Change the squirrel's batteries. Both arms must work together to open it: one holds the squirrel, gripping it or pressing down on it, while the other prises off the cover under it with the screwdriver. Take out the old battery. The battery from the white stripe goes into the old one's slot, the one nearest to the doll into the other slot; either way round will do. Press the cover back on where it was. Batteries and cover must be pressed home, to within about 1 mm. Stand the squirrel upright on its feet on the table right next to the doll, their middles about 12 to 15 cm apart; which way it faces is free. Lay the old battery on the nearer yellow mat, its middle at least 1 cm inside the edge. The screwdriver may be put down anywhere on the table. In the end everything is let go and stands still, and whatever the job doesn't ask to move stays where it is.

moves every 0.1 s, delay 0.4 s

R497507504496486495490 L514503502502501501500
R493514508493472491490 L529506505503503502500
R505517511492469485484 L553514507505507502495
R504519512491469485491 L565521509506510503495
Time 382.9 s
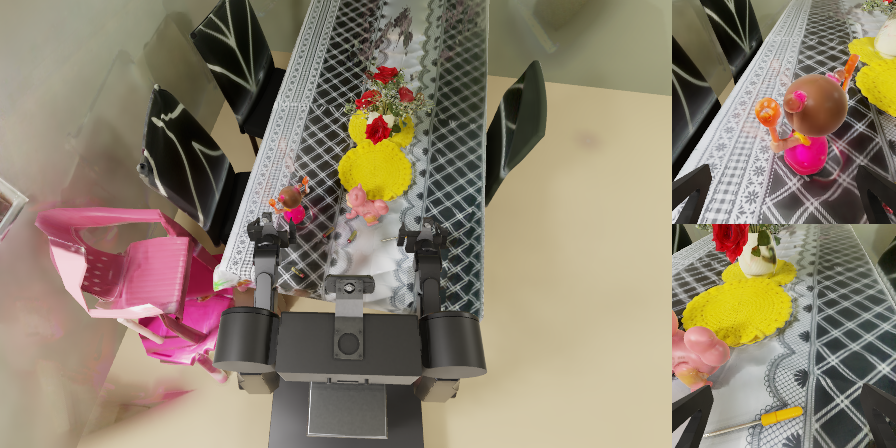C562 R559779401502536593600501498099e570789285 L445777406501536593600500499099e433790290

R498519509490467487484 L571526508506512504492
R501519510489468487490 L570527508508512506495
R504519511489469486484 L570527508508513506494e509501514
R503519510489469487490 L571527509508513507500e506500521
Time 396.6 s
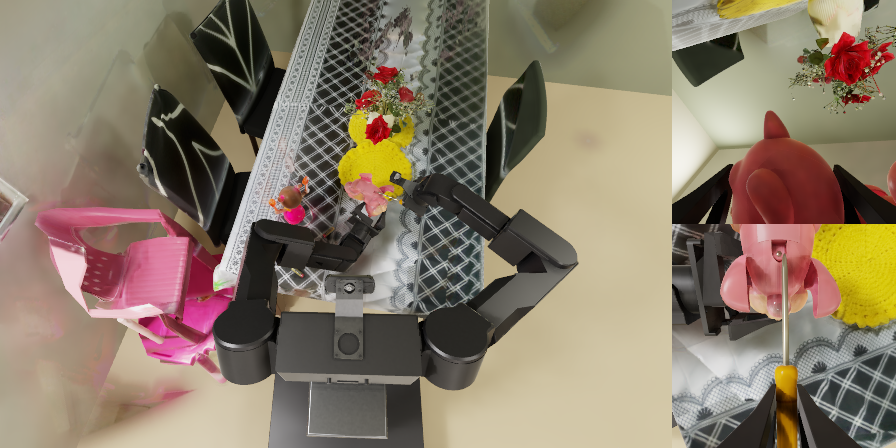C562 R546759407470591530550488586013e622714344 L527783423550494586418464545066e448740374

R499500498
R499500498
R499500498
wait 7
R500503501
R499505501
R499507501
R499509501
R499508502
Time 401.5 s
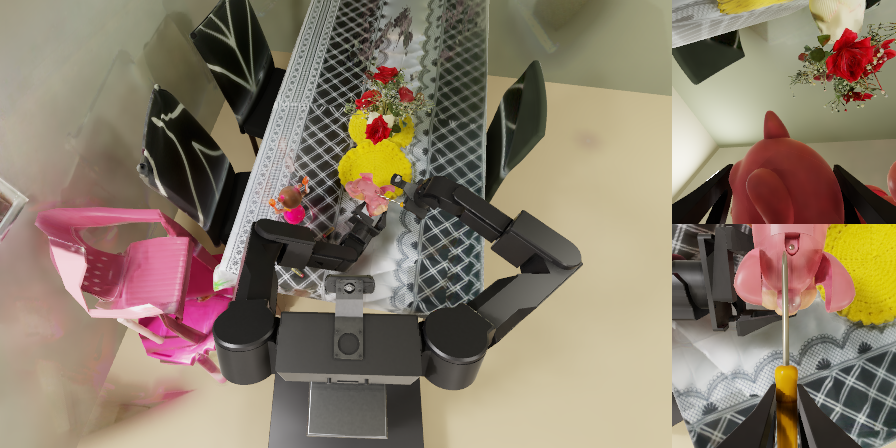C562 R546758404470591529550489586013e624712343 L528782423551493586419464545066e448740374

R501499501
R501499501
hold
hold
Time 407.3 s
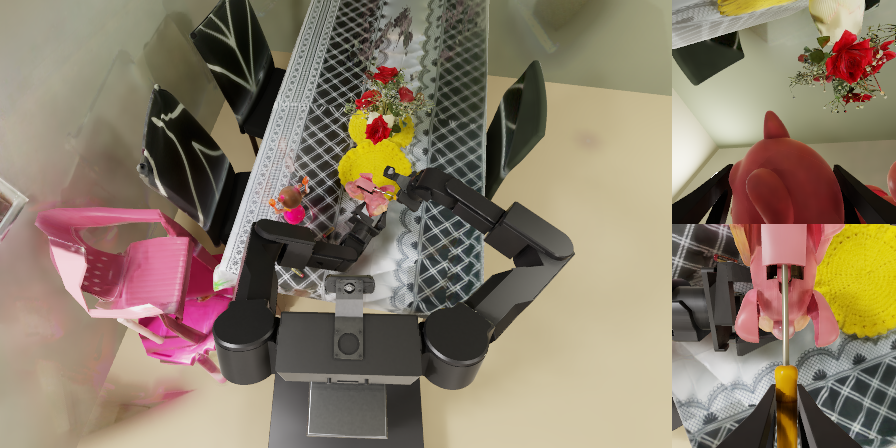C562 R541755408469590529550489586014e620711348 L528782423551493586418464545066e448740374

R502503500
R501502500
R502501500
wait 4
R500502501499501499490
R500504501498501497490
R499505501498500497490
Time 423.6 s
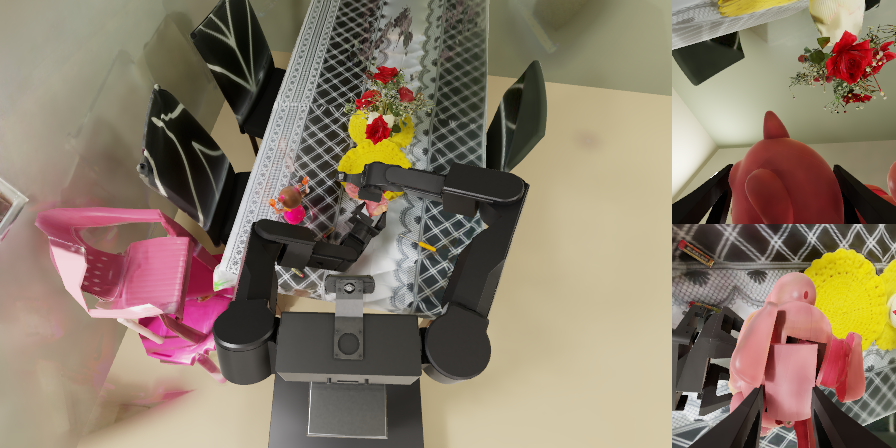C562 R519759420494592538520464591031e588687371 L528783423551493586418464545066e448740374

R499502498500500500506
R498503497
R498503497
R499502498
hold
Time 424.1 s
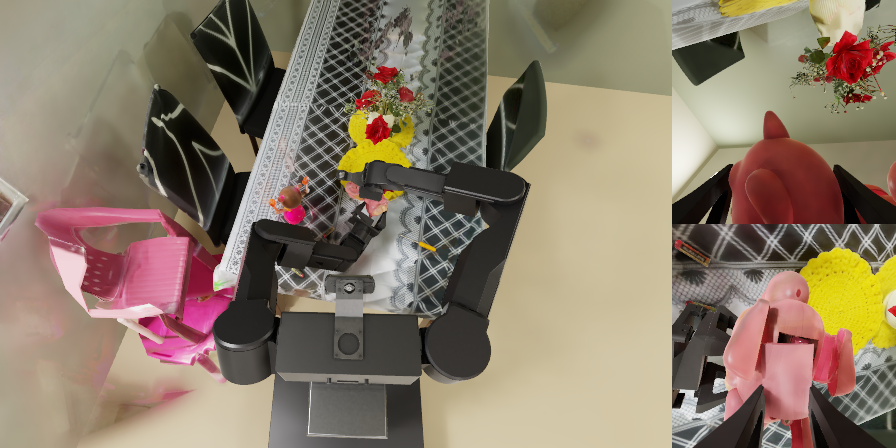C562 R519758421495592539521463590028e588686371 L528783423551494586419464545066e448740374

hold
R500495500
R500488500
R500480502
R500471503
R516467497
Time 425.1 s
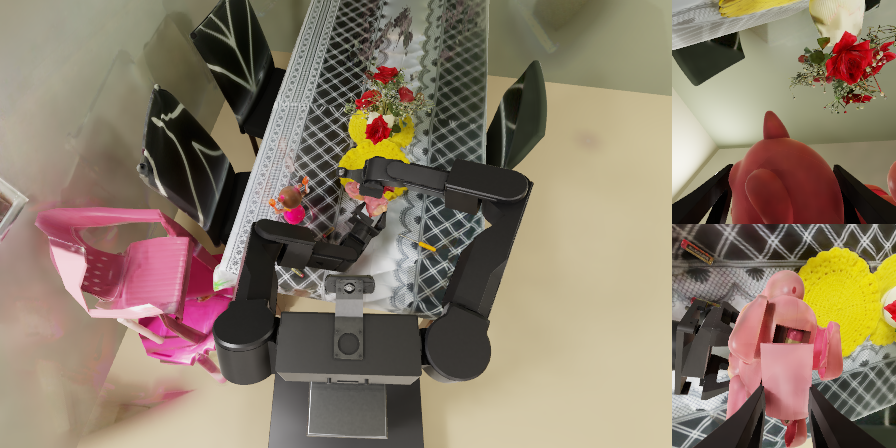C562 R520752420495592538520464591028e591683369 L528783423551494586419464545066e448740374

R558520477
R552538486494500499500
R548549493490500497500
R541562505487501495500
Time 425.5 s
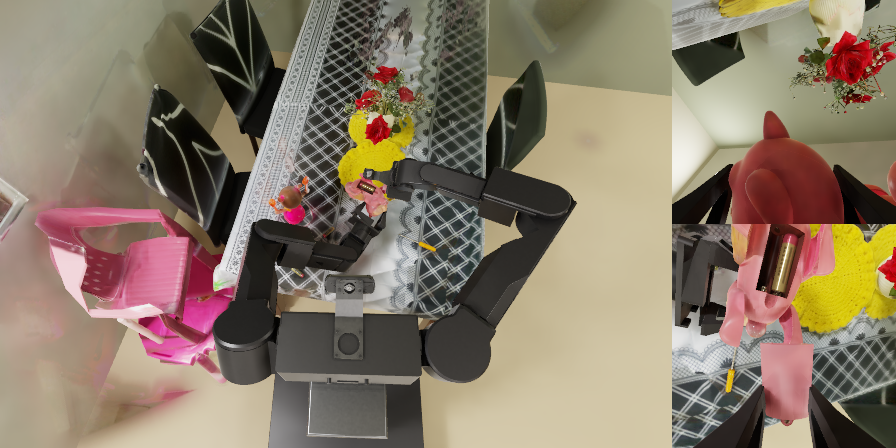C562 R541747412496592539520463590028e608681357 L528783423551494586419464545066e448740374

R540565514486504495500
R537566521486505494500e484532521
R529567523487503493500e475536527
R524567524488503495500
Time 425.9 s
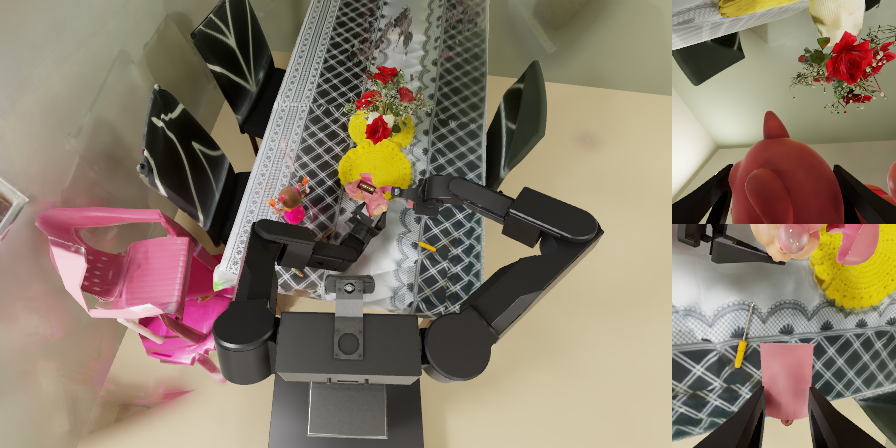C562 R558761405494595530516471594028e619688348 L528783423551494586419464545066e448740374

R523563526490504495500
R522554522493504495500
R520549514495504495500
R515535508498503496500
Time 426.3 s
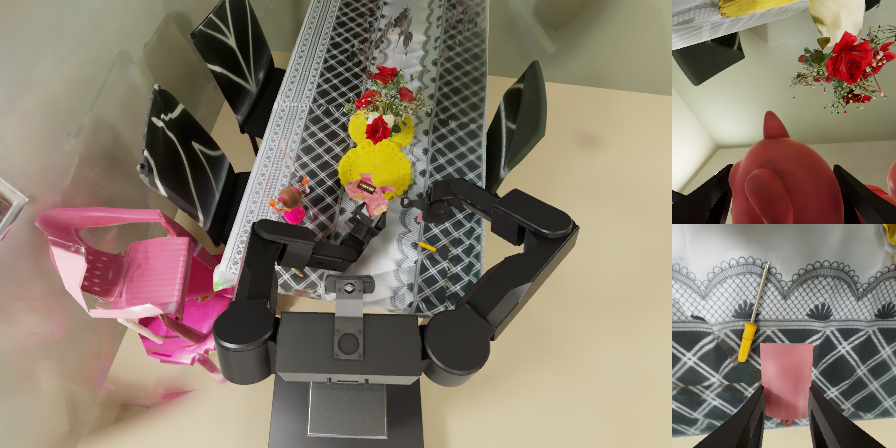C562 R569787408499600510514491599028e613699355 L528783423551494586419464545066e448740374

R510524507499503497500
R506515504
R506513504e495512501
R505511502e497511500
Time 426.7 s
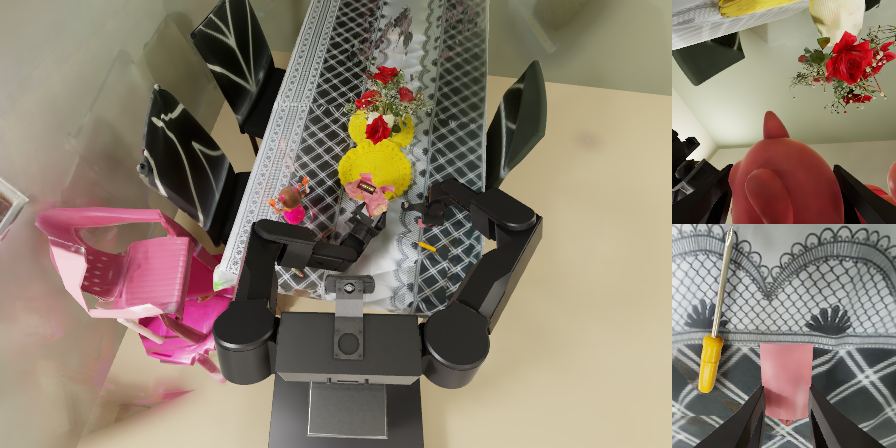C562 R573807414502600500515500599028e602709364 L528783423551494586419464545066e448740374

R501508503
R501502505
R500499506
R501500505501500499515
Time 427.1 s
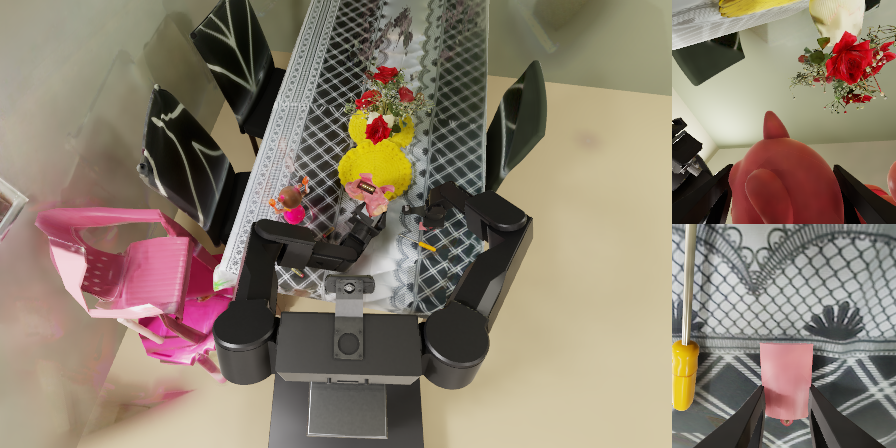C562 R575813414503600499516500599028e599714365 L528783423551494586419464545066e448740374

R500500505501500499515
R500500505501501500510
R500499504
R501500502
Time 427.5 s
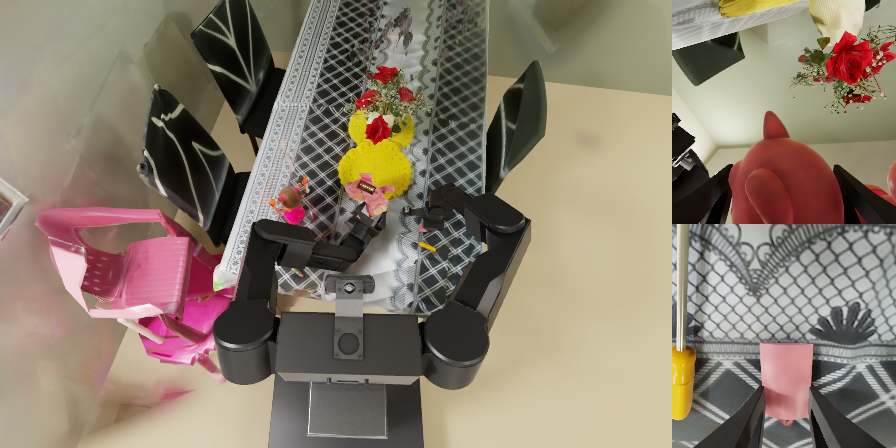C562 R576814414504600499517501599030e599715365 L528783423551494586419464545066e448740374

hold
hold
hold
hold
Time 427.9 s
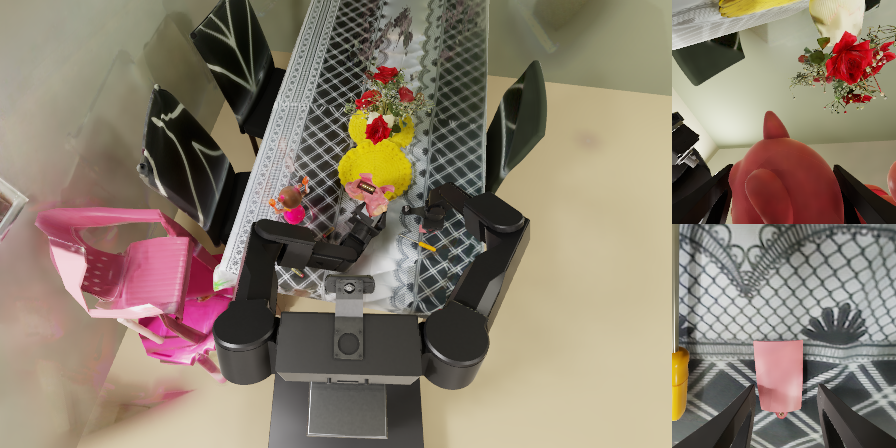C562 R576814415504600499517500599041e598715366 L528783423551494586419464545066e448740374

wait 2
R500488499
R500475499
R497456497503501501500
R498440498506502500500
R494431491509504501495
R488429486511504501495e541471469
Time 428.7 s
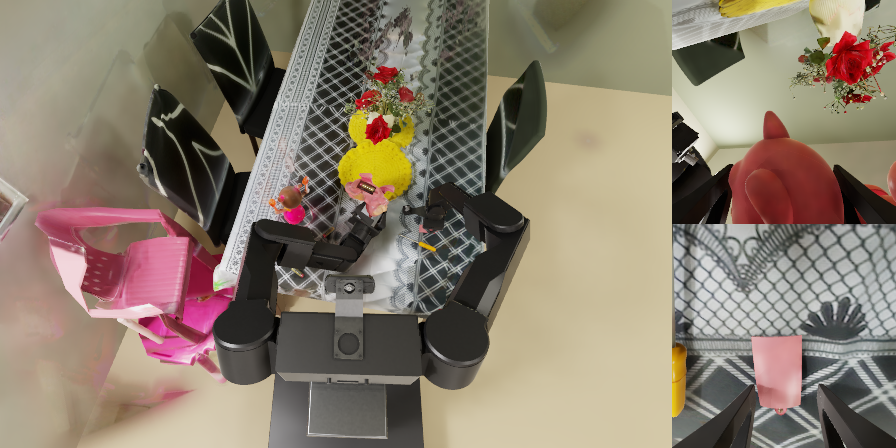C562 R576813415505600498518501598041e599714365 L528783423551494586419464545066e448740374

R478429480511503500492e535477470
R470430482512505501492
R456435486513504500492
R447440490514504499492
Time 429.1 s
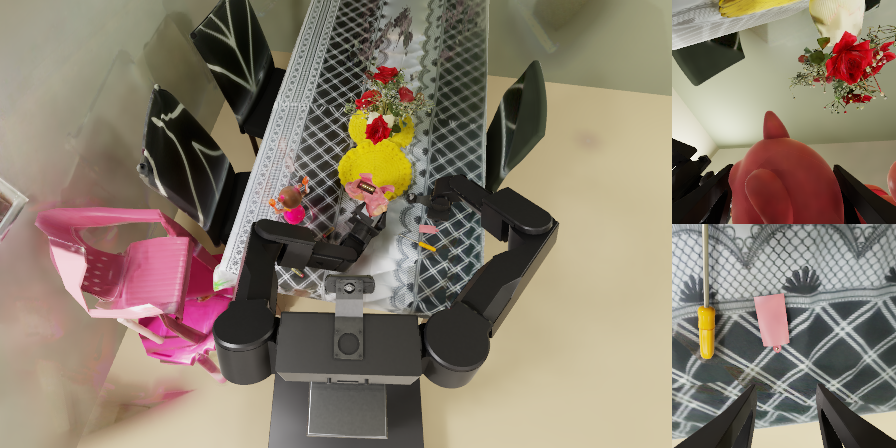C562 R578792414510599507526491596038e610704358 L528783423551494586419464545066e448740374

R437453492512503499492
R427462495511501499492e463479530
R423470499510500499500e450478536
R429474501509500497500
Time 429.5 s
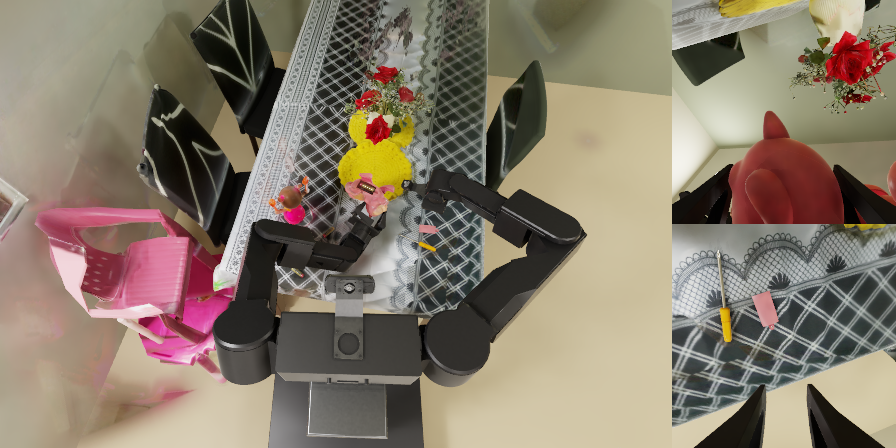C562 R569767411517596522540473588026e616696352 L528783423551494586419464545066e448740374

R432484502504499498500
R433489504501498498500
R449497512e446483519
R463503516e455482512
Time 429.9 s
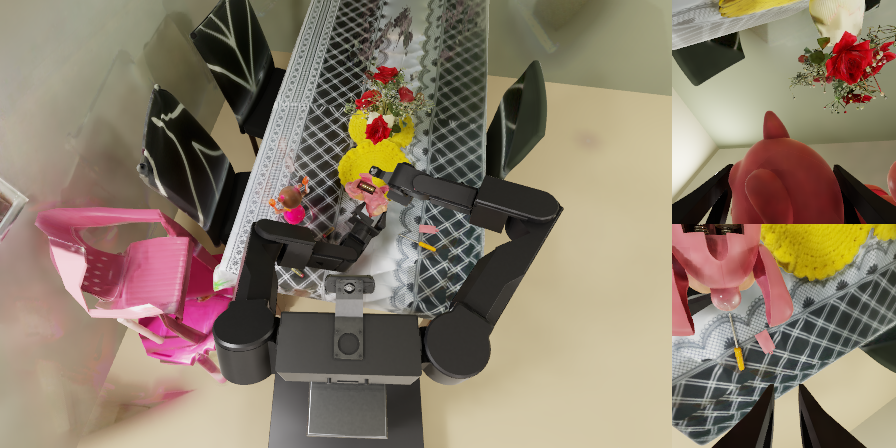C562 R543752413521591536547459578016e603690363 L528783423551494586419464545066e448740374

R491507516502502497500
R504513511
R510513506e495489499
R509513503e493485499
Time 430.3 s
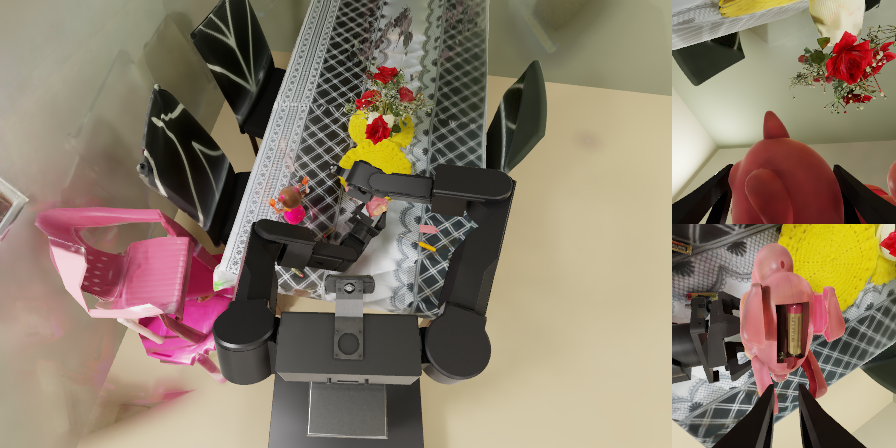C562 R517750415520590538544457579016e582687374 L528783423551494586419464545066e448740374

R510503503500500497500
R503496503
R502497501
R503498501
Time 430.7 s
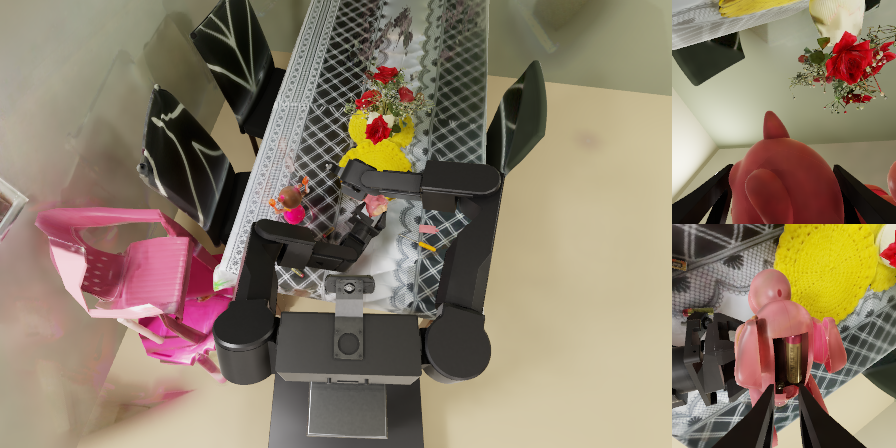C562 R516755419521590537546457578016e576685375 L528783423551494586419464545066e448740374

R503498501
R502497501
R502499501
R502500500
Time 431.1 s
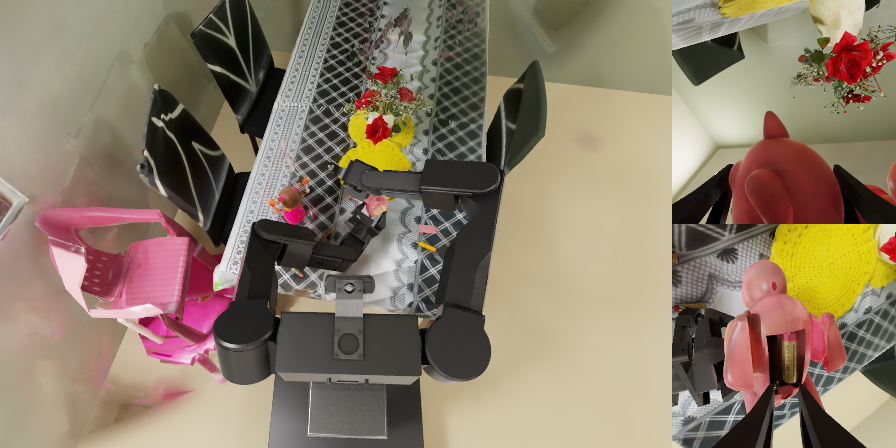C562 R517755420522590538545456578016e575683375 L528783423551494586419464545066e448740374

R502501500
hold
hold
hold
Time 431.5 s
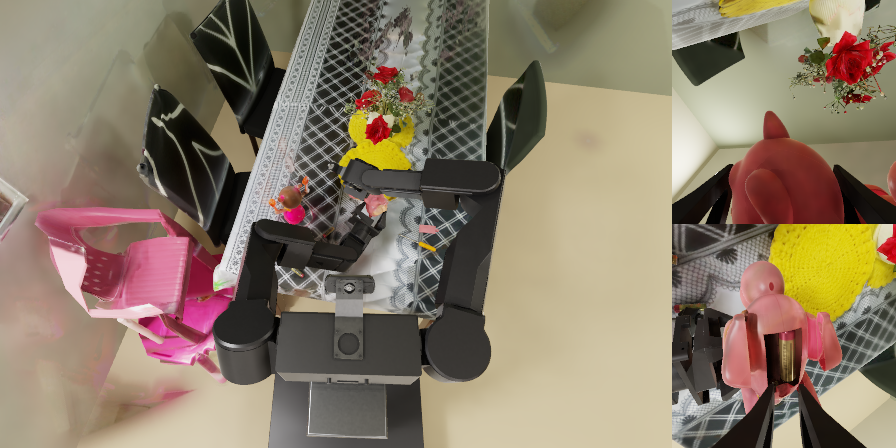C562 R517754420522590538545456578016e575682375 L528783423551494586419464545066e448740374

R501501500
hold
R501502501e491487499
R501503501499500499500e489484499
R503499503501500497500
R497501501
R498504500
R498504500499499499500e492494500
R499505500e491493500
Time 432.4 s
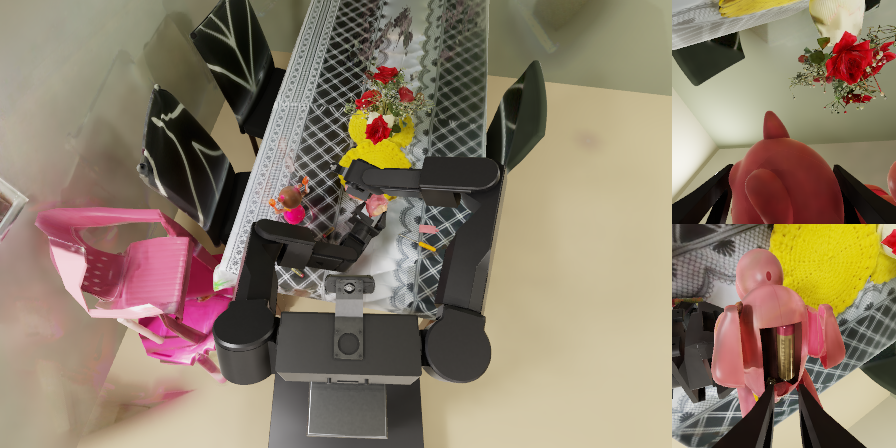C562 R519755420523590537545457578016e573678375 L528783423551494586419464545066e448740374

R499501501
R498501501
R498503501499500500500
R500509503
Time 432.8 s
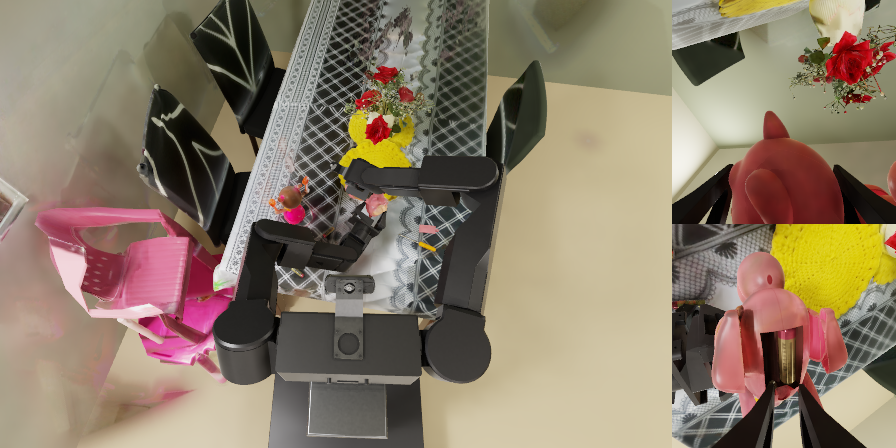C562 R519756420523591536545458578016e572677375 L528783423551494586419464545066e448740374

R500514504
R500512502
R498510498
R497505498
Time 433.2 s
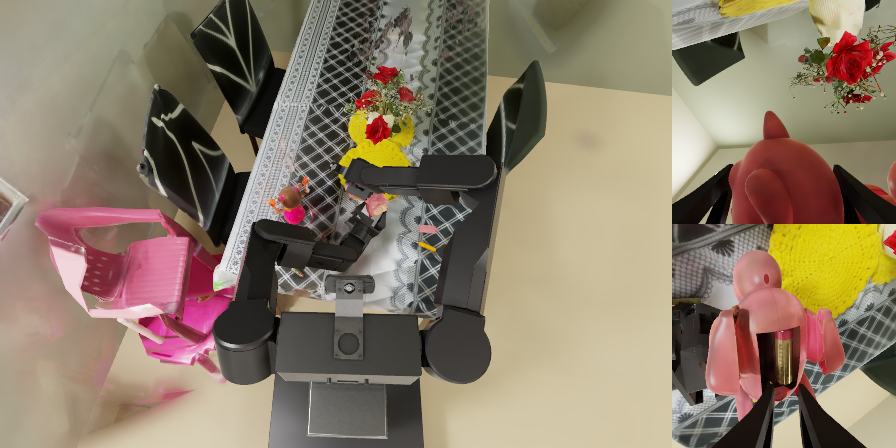C562 R520756421523590536545457578016e571676375 L528783423551494586419464545066e448740374

R496504499
R497504499
R497504499
R499502499
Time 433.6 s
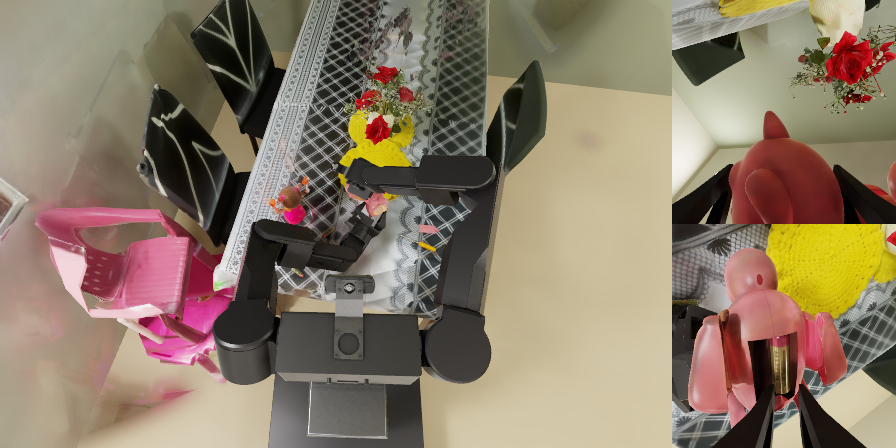C562 R520758422524591535546458578016e571677375 L528783423551494586419464545066e448740374

hold
hold
hold
R499503500
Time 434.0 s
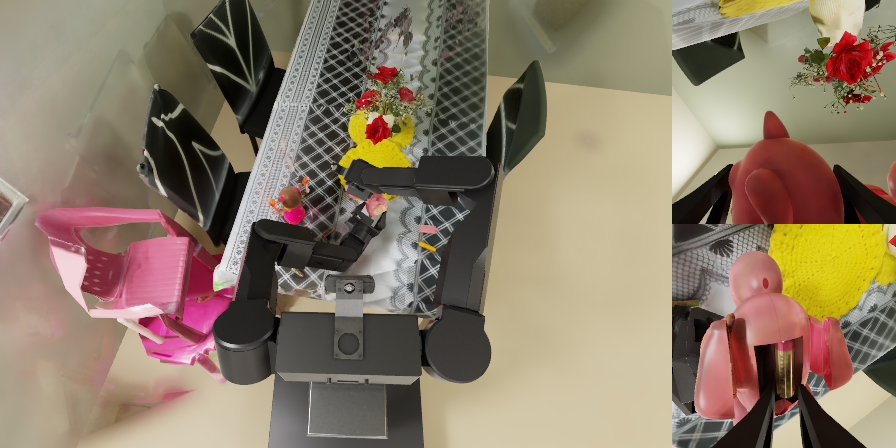C562 R520759422524591535545458579016e570678375 L528783423551494586419464545066e448740374

R499506501500499500500
R499505500
R501503500
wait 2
R502503501
R503505502
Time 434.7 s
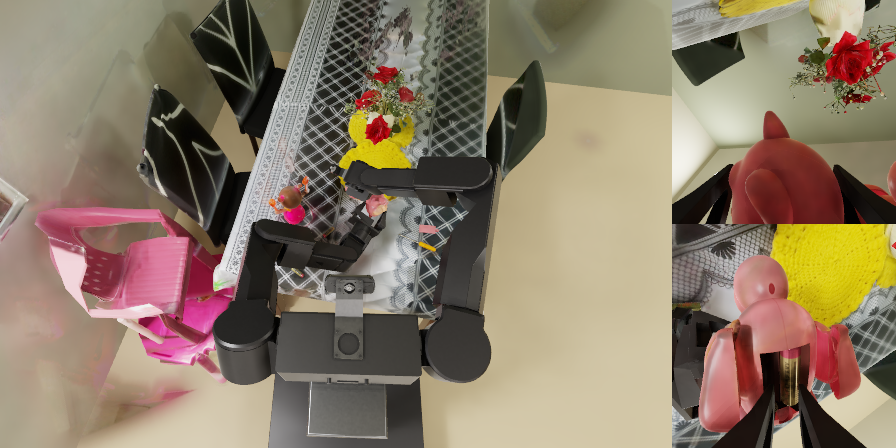C562 R519760422523591536544458579016e570679376 L528783423551494586419464545066e448740374

R503506502
R503507502
R503507503
R503507503
R503506502
R503505501e504507501
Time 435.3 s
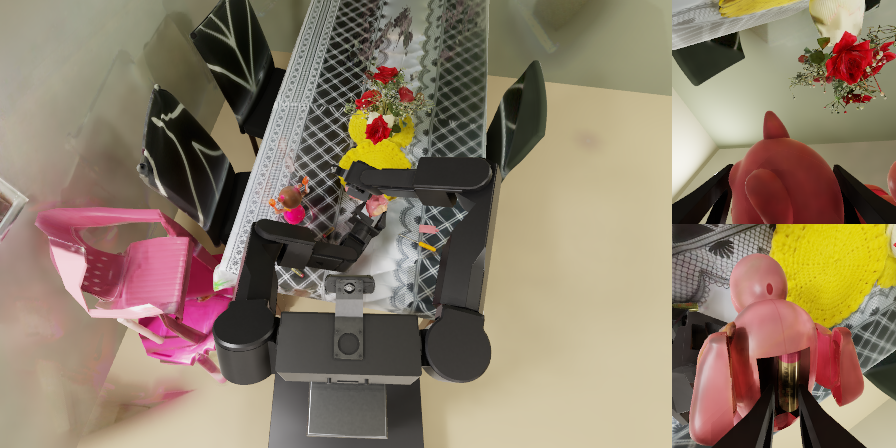C562 R520762423523590536544457579016e570680376 L528783423551494586419464545066e448740374

R504505501e504507501
R503505501
R503504500
R503504500 L500498500
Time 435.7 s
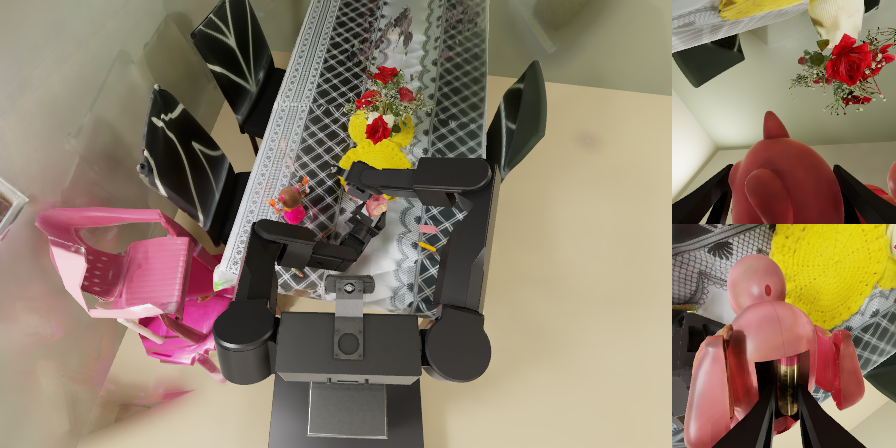C562 R520763423523590536543457579016e570680376 L528783423551494586419464545066e448740374

R503504500
R503504500
R503504500498501501495
R503504500498501501495
R503504500499501501493
R504504500499502501495
R504504500499502501495
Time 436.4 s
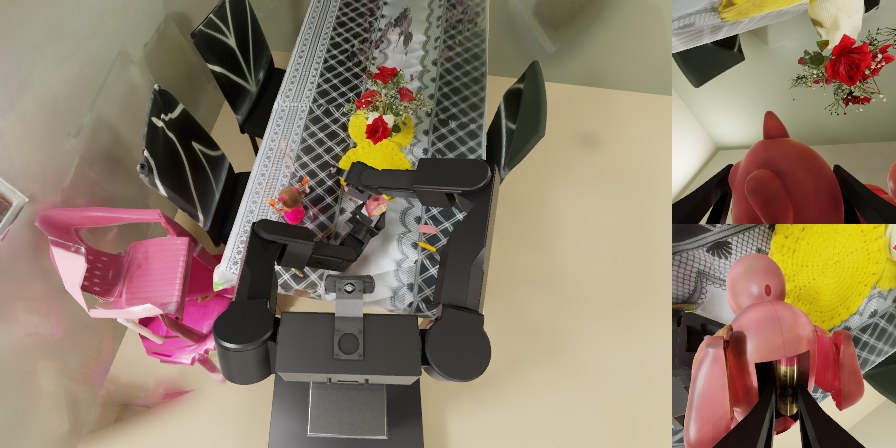C562 R520763424523590537543457579015e570681376 L527783423551494586419464545066e448740374

R504504500499501501504
R504504500
R504504500
R504504500
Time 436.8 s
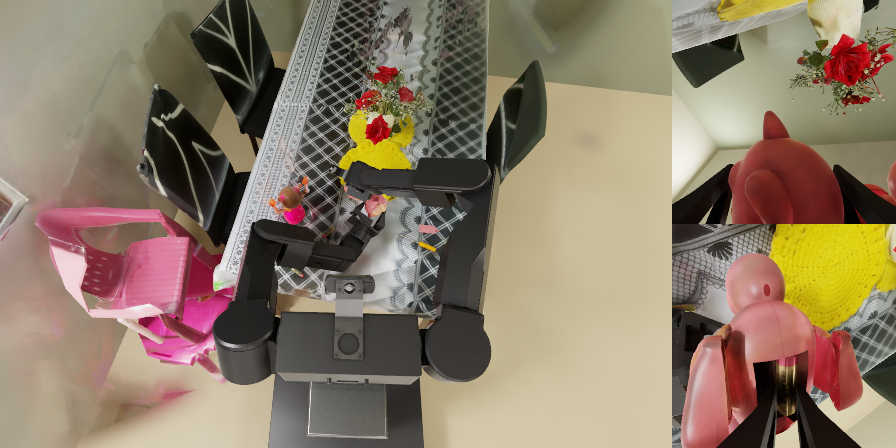C562 R519763424523590536542457580013e570681376 L527783423550494586419464545066e448740374

R504504500
R504504500
R504504499
R504504499
R504500499500502500500
R503496499502502499500
R502492499504501498500
R501488499505500498500
R501486499504499498500
R501483500504499498500 L499503500
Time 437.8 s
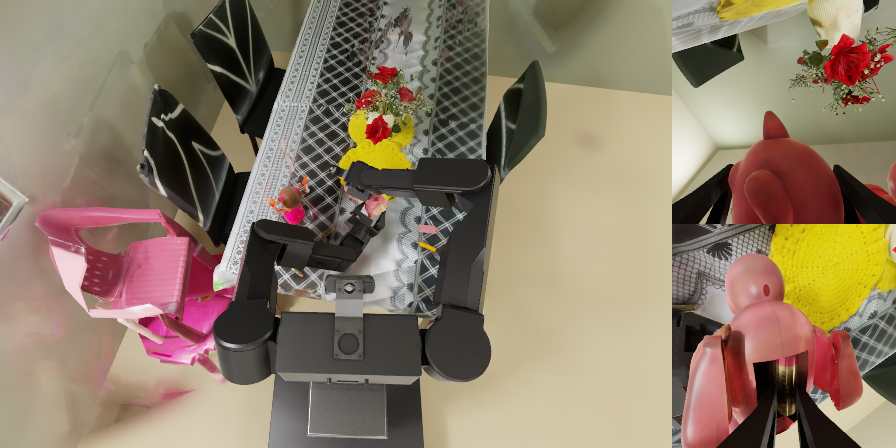C562 R519762424523590537543457579013e570681376 L527783423550494586419464545066e448740374

R501481501503499498500 L499506499
R501479501 L499507499
R501485500 L498507499
R500491499 L499506499
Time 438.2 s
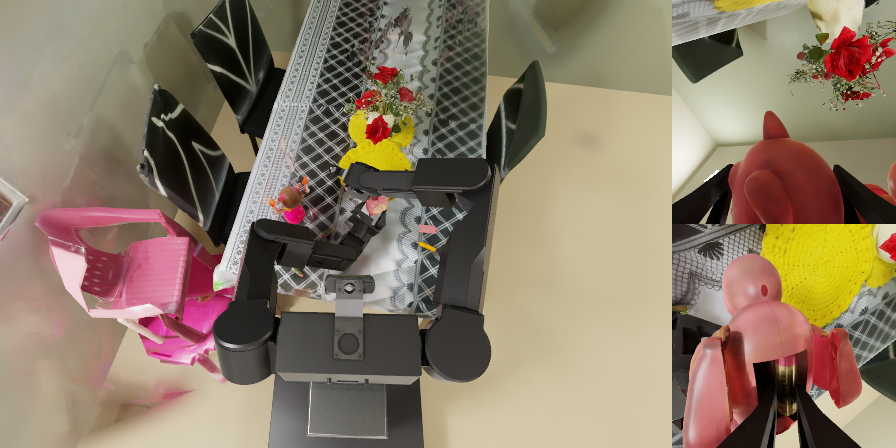C562 R520760424526588540543452577013e570680376 L528781423551492586418464545066e447740374

R499497497 L499504500
R499497497 L499504500
R499497497 L499503500
R499498497 L500502500
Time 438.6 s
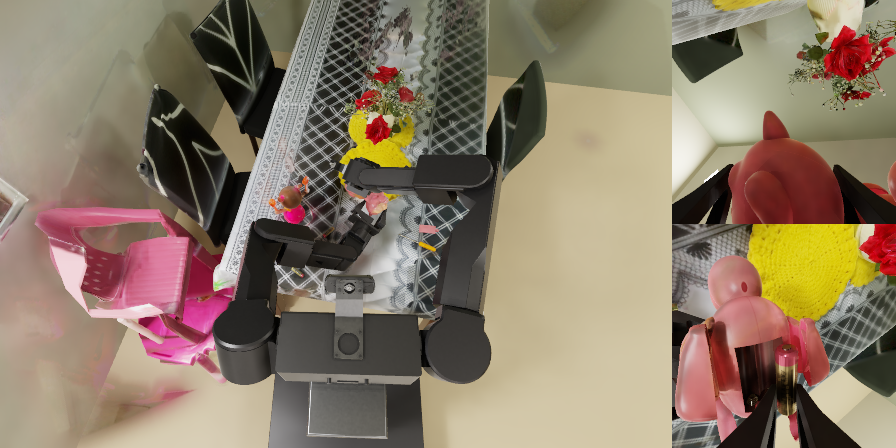C562 R520755425527586543542449575013e569676375 L528781423551492586418464545066e448740374

R500498498
R501498499
hold
hold
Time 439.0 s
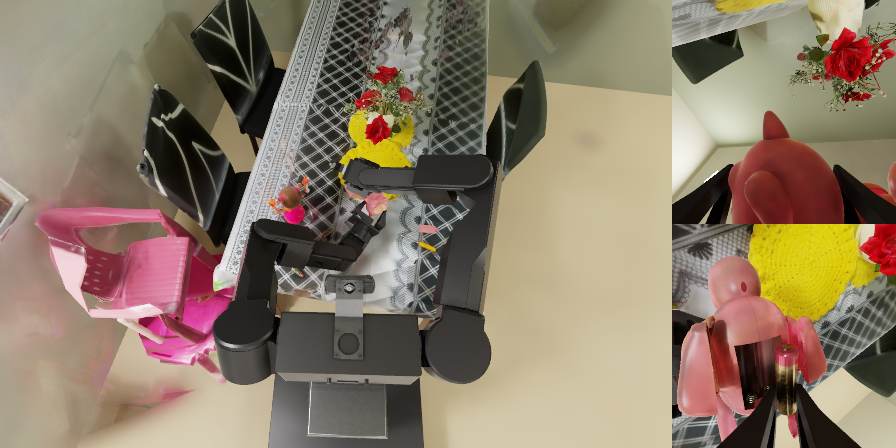C562 R520755424527586543541449576013e569676375 L528782423551493586418464545066e448740374

hold
hold
hold
R499490500
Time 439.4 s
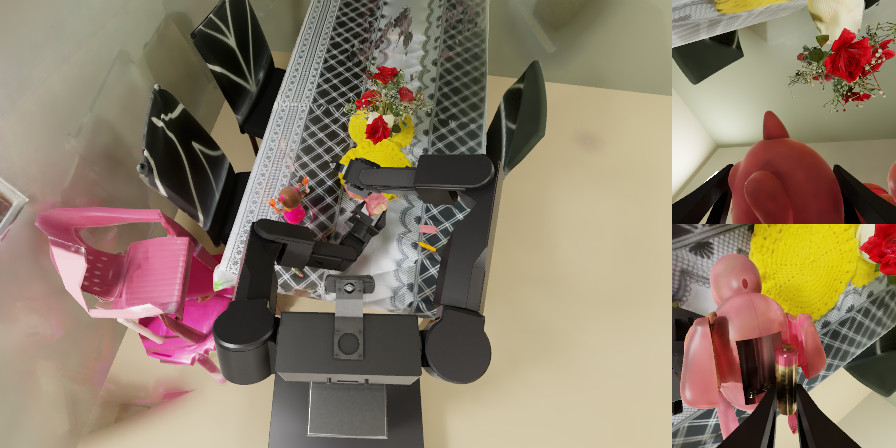C562 R520755424527586543541449576013e570676375 L527782423551493586418464545066e448740374

R498480499
R507473514502500500500 L486499495
R516473526 L473498490
R531495543503503501500 L451495483
R538511555505504501500 L440492478
R535535551505505499500 L437486476499500499490
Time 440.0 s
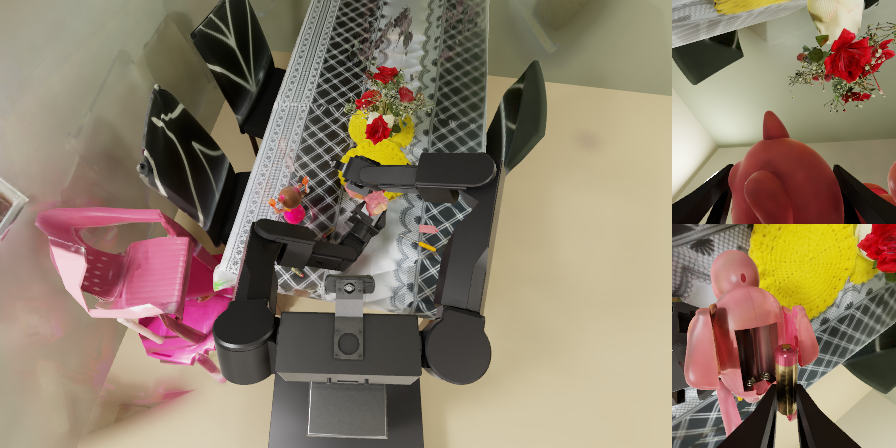C562 R520750424527586542540450577013e571674374 L527782423551493586418464545066e446740374

R530556541503505498500 L441479476
R520568529501503497500e494559514 L443472478
R510566525502502497500e490562512 L441470480500500498490
R501568520501503502500 L446471482
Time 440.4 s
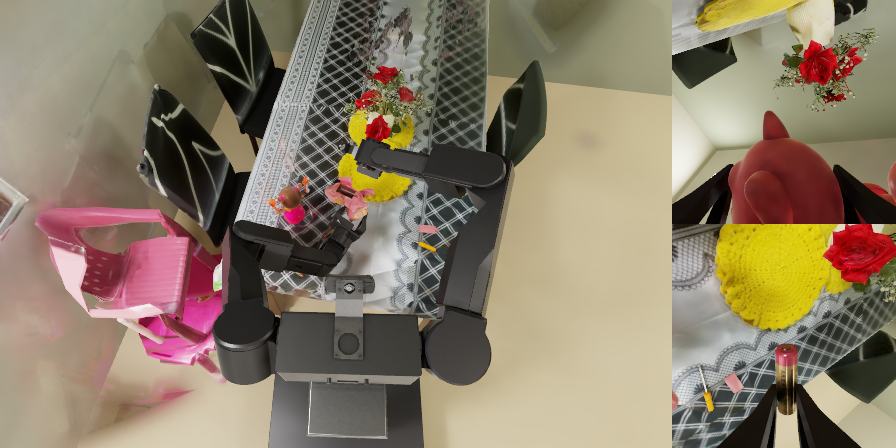C562 R528748438524585547540447575013e574674373 L508782418549494587418463544066e431738372

R501563520502502500500 L453471483
R503560519502502498500 L467475486
R507561518502502497500e471553500 L474478490
R509556512501502497500e475550497 L489485493
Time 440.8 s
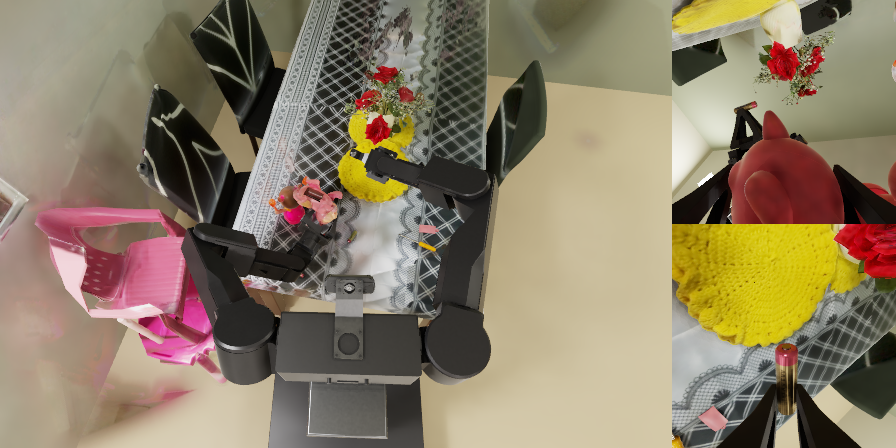C562 R536773448527583549540445573013e571693377 L484775412548495588418463543066e409731367

R507550506499505500500 L496489496
R505530507501503498500 L501492497
R503517508503502498500 L501492498
R504514504 L501492498
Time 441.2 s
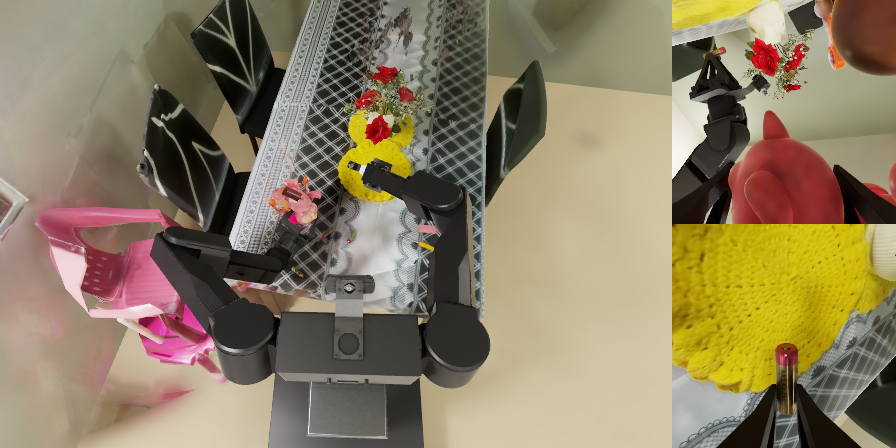C562 R535795454526582551538443572013e562710379 L471769408548495588417464543066e396723361

R505516501 L501492498
R503514499 L500493498
R501510500 L498496499
R502505501 L499498500
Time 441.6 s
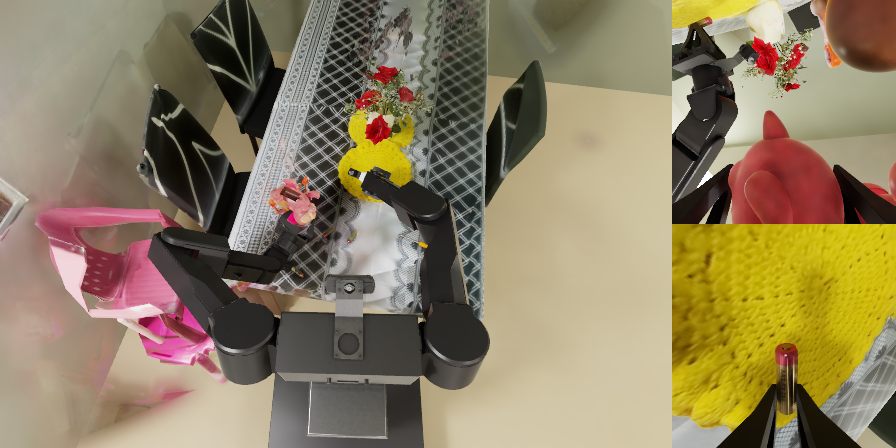C562 R535806456527582551541443571013e555720378 L471769408548495587417464543066e395723360

R503504500
R502505499500500498514
R502505499500500498514
R502504499500500498510
